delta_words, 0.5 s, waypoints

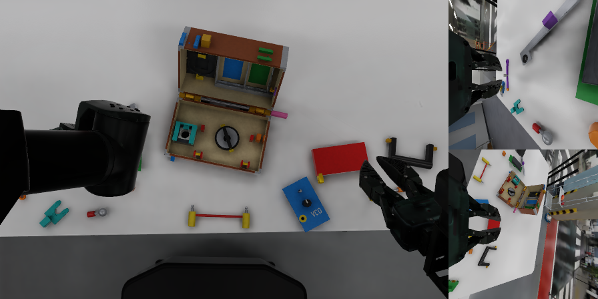R 268 649 89, -17 71 68, 97 1 24, 20. L -389 795 102, -71 70 -8, 11 -1 -99, 28. Camera 843, 2 98 17, 100 -2 0

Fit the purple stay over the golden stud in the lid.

R right 0 tipaway 0 open 1 L left 30 down 28 near 3 tipaway 1 close 5
